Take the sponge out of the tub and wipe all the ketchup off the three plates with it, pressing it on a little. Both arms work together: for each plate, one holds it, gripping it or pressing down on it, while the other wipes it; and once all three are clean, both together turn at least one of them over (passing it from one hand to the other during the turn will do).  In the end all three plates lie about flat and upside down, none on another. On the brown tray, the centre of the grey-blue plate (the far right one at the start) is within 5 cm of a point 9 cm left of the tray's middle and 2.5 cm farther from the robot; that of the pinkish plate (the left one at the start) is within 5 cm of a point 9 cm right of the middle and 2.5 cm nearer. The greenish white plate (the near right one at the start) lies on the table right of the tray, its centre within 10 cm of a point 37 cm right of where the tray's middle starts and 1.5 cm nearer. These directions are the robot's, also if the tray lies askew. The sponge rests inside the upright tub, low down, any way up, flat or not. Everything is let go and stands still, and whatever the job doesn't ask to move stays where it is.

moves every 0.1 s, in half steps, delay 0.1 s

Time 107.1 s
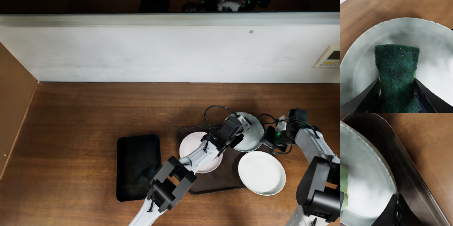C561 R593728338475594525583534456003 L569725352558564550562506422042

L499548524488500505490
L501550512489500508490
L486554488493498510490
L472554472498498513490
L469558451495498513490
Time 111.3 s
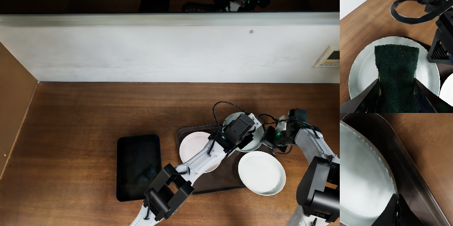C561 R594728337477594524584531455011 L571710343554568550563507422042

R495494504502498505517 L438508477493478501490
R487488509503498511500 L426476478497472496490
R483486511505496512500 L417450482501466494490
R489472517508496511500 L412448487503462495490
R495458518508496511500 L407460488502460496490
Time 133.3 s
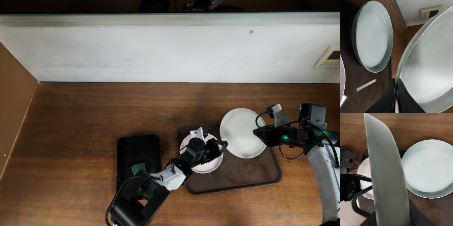C561 R571682330455577545589534530016 L550704326584530544532405503004

R503498499500502500485
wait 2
L501498503501498498540
L499498502501498498540
L482498491500498500527
L465500480
R510496498502498492490 L439500465495500504500
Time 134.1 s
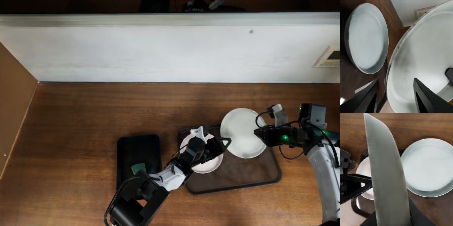C561 R571682330457578545590534528016 L549699326585526546529404499045

R524496497503498486490 L422510456491500509500
R523494498503496486490 L441524461491502509500
R546488499507496472490 L467536472488502514500
R570484500510498458490 L484552478485502521500
R591480502514498446490 L494556486482500527500
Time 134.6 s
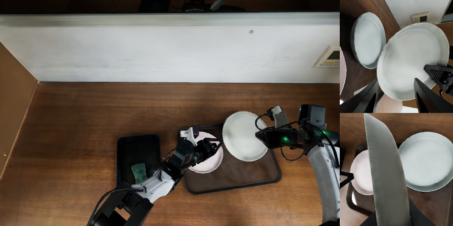C561 R576685328464583542593526528016 L540696322583531546533406504045

R600474502515498440490 L504542497486498527500
R606468500517498437490 L515528510490496524500
R606464500519498436490 L518522514493496523500
R608464499520498434490 L519532512491496527500
R607474489514498433490 L517544511490496529500
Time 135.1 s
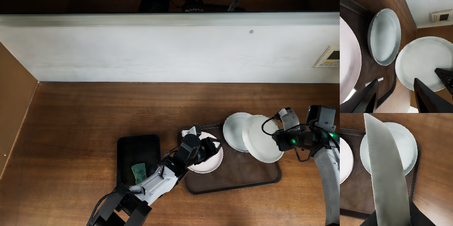C561 R593685328494588548595491528016 L541698324577546544545412513045

R606488482509498435490 L516552513487496529500
R606492482506500436490 L516564513485494533500
R605492479506500436490 L514570512485494533500
R603490479504500435490 L517566511485494533500
R604490477504502435490 L514566512485494533500
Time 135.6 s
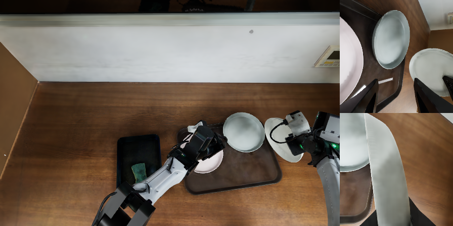C561 R610688327524582553586457528016 L545700327567561542557421521045

R605492475502502434490 L514566512486494531500
R604494472501502436490 L514566512486494531483
R600496470500502435490 L512570511484494532483
R598498471499504436490 L512570511484494532491
R590498469496504442490 L512568508485496530500
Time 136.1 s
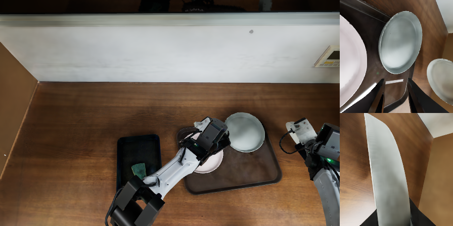C561 R628692326552563558563426523016 L548703330556573539568433529029

R570494473494504454490 L507564504487496525500
R559502476492504462490 L504562502488496523500
R552506482493504465490 L503564499487496520500
R549512483493504470490 L503564499487496520500
R543518482490504475490 L502564496488496519500
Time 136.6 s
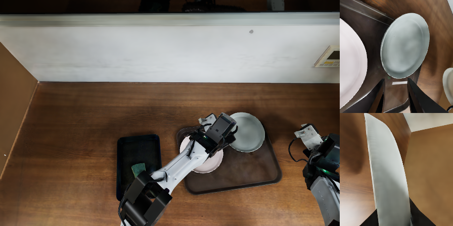C561 R638692324566546559543412521016 L550704332548579537573440533028

R538512483492504480490 L501564494488496519500
R530506486492504485490 L499562493489498517500
R529504488494506486490 L499564493489498517500
R531502489497506485490 L497564492489498517500
R531504487497506485490 L497566492489498517500
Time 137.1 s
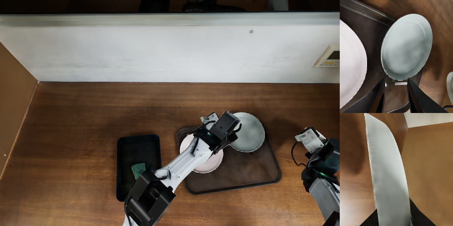C561 R642693323570541559535409522016 L551704333545582536575443534028

R532508485497506485490 L498566490489498517500
R524506488496506487490 L498564490488498514500
R520504488496506491490 L497562489489498512500
R517500489496504494490 L497562489489498512500
R516496490498504495490 L495562488491498513500
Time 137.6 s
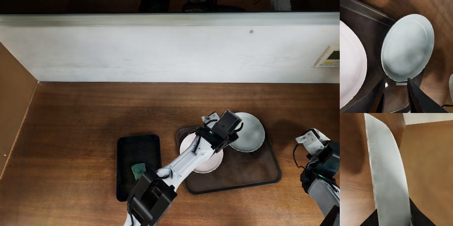C561 R644695322572538558531408522016 L552705334544583536576445535028

R515496492498504495490 L495562488491498513500
R513496493498504495490 L495554488492498512500
R510498494 L496536491494498508500
R507498495 L496516495
R506498496 L496504498
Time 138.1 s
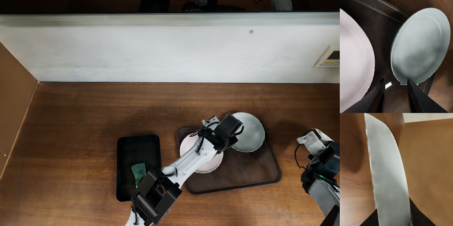C561 R646695322573537557530407523016 L551712332539586532578451538028

R504498497
hold
hold
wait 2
R501510503 L504514502
R500522504 L504526505
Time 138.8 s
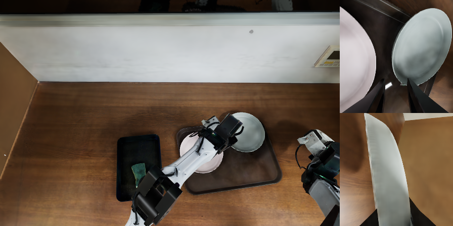C561 R646694321574536557529407522016 L551712332538586533578451538028

R500548504 L511552510499500497500
R498566504 L515574514
R496562503 L515580514
R497546501 L516580513
R497522501 L517554515496500498500
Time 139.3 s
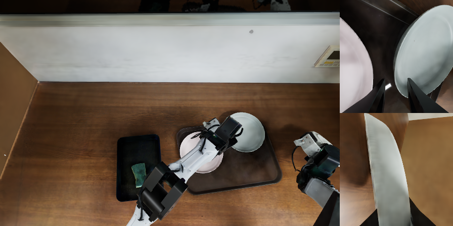C561 R647704322574537556529407522016 L553726334537587532579452539028

R497508501 L524522523501500494500
R494510499498500504540 L520502517502500492500
R490512497497500505540 L516498513501502494500
R486518493496500507531 L512494508501502494500
R479524489495500509500 L512494508501502494500
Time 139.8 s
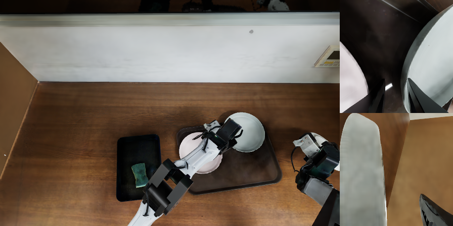C561 R647705322574537556529407523057 L555729336538587532578452539028

R469536482491498513500 L511494505
R460544477492498516500 L511494505
R454546476492498516500 L509494505502502496472
R451544477495498515500 L507494504502502496472
R447542480498498513500 L505494503501500498492
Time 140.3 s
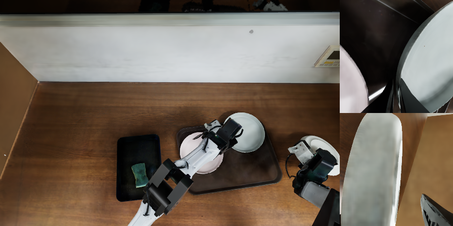C561 R642716316571548551537412530058 L556729337539586532578451539004

R449542481498498513500 L504496502
R449530481500500509500 L506478505
R449520481501500507500 L507464508
R450506479 L507436508
R454490481505500503500 L506418505
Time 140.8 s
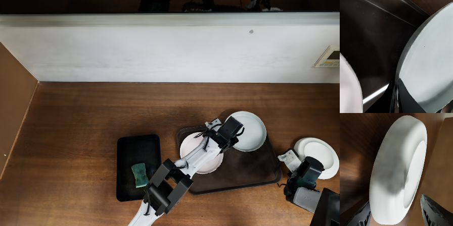C561 R633725309568555549543417535058 L557725338539587532578451539004

R465478489509500500500 L504426505
R465462489509500500500 L494424504512504499497
R461452484506500501500 L480422499518508500497
R458426490506498501500 L461424493529514504497
R462412496507498504500 L449420494540518505497
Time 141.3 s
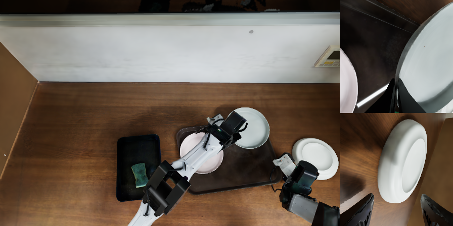C561 R627719305567556549543417535058 L557717337540585534579449534004

R473424504508498502500 L450430497537514507497
R463422524510494507494 L445446499534514513497
R447424534507488517494 L439458500536512514497
R443424536509486518500 L437464499535512515497
R436420546513484522500 L436458501536510514497
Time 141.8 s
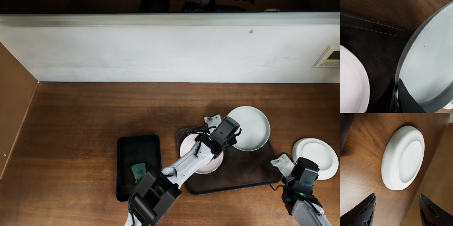C561 R619709303562563546547423542053 L550712336543578546583446514004

R421430545509482527500 L437452504538512513497
R414434546507480530500 L436452501536512514497
R411430547510480534500 L434454502537512515497
R407428545509480536500 L435456500537512515497
R407430542509480536500 L434460498536510514497
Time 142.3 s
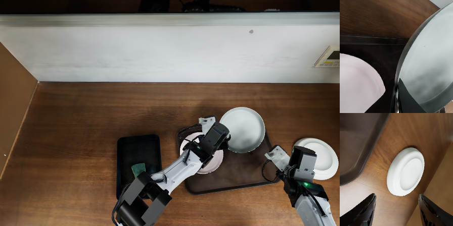C561 R606701307546576547555435552053 L543707336546568557585447495004

R404432543509480536500 L435462496535510515497
R401436539505480539500 L435462496536512514497
R401444535501480538500 L437462495536512514497
R400448534498480539500 L437464495535512515497
R397450530498478539500 L441466492535512515497
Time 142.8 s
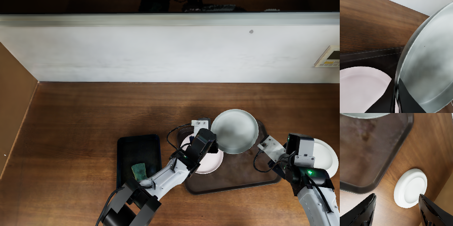C561 R591691312526584548560447560053 L534704336548557567586454477004

R397450530498478539500 L442466491534512513497
R396448528497478541500 L443468489534514513497
R394448527494478542500 L444468487534516513497
R395448525495478540500 L447470484531516514497
R392448521494478542500 L450470483531516514497
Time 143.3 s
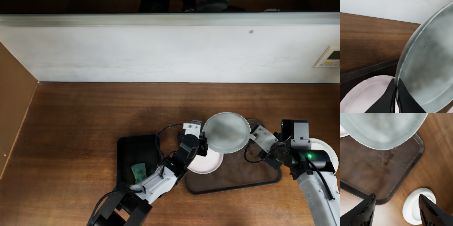C561 R576683317503589545562463569053 L525700336550545574586466462004

R392448519492478541500 L451470482534518513497
R393448517492478541500 L453470483532518512497
R397450517493480539500 L455476482529516513497
R404454512494482538500 L463476481528516512497
R416458506494484533500 L467476481524514510497
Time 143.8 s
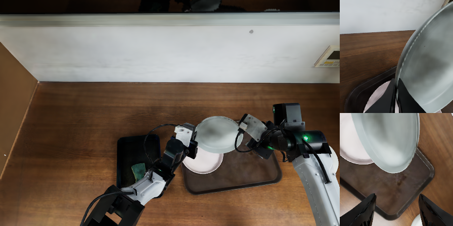C561 R561675321482590539559478577053 L518697336555533577584479449004

R425462502493484530500 L469478482521512508497
R435466500495486527500 L473478482518510505497
R445472499495488522500 L479480485513508505497
R450476497496490521500 L481482484512506504497
R453476496495490518500 L483480485510506503497
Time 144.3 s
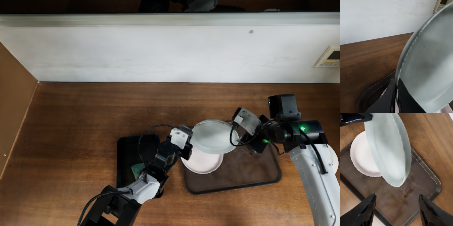C561 R554672323471589536557486581053 L515696335558528576581486443004

R453476496496490516500 L480480486511504501497
R453476496496490516500 L480480487511504501497
R455476495496490516500 L478482486511504501497
R458478494496492516500 L480484486510504503497
R462480494497492514500 L483484485508502502497
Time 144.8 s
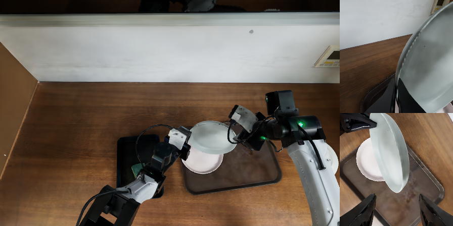C561 R551670324466588534555490583053 L513695335560526576580489441004

R466482492497494514500 L487484486506502501497
R469484491496494512500 L487484486
R471486492497494510500 L486482488
R471486492497494510500 L486482488
R471486492499494511500 L490484493
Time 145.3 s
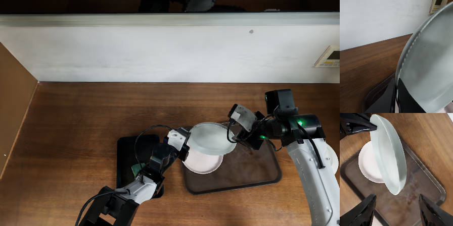C561 R549670324464588533555491583053 L512694334560525576579491440004

R479488494498496508500 L496492495
R487492495499498506500 L497500496
R492494498
hold
hold
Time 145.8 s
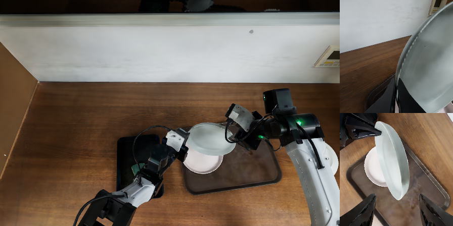C561 R546668323460586531554494584053 L512693333560524576579491440004

hold
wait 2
R498508508498494499500
R495516518498488499500
R485534533496478498500
R480548539496472498500
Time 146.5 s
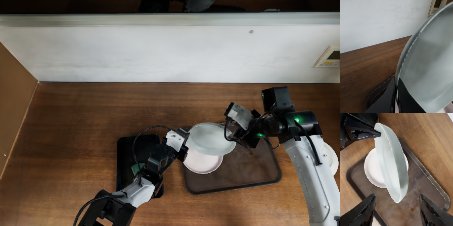C561 R545669325459586530552495585053 L511693333560524576579491440004

R473560536498474499500
R468564528501480498500
R468556519503488499500
R472562506498492499500
R482560500494496499500
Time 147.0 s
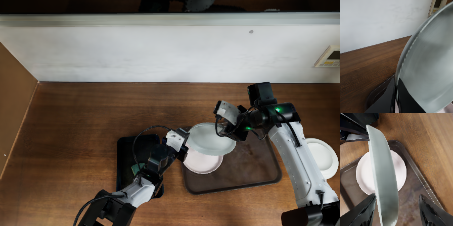C561 R539679333456586526541493591053 L511693333560524576579491440004

R489554499492498498500
R496540495492500498500
R498530495494500499500
R501524494
R503522495
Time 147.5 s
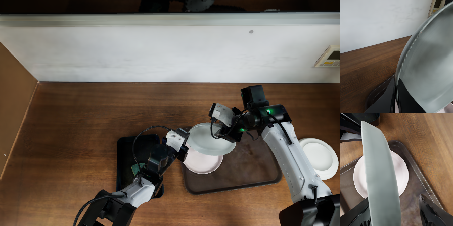C561 R537683334456586525540494591053 L511693333560524576579491440004

R503522495
R503522495
R502518496496502498460
R501512498498500499460
R501506498498500499468
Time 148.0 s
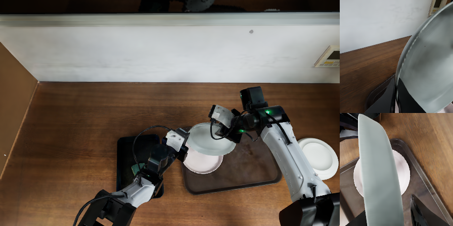C561 R536686333455587523539496592017 L511693333560524577580492440004

R506502501499502497484
R506502501499502497484
R506502501498502499484
R504502500
hold
L503500499500502500540
L503500499500502500540
L502502501500500500526
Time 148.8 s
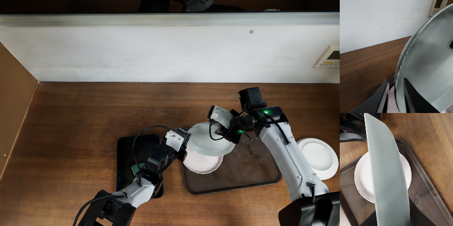C561 R536687333456587522540497592016 L511693333561523576579491439043

R502492501 L499504502
R502490501 L499504502
R502490501 L499506502
R501490503 L499506502
R501490503 L497506501
R501490503 L493504496
R501490503 L488502489
R501490503 L471496465
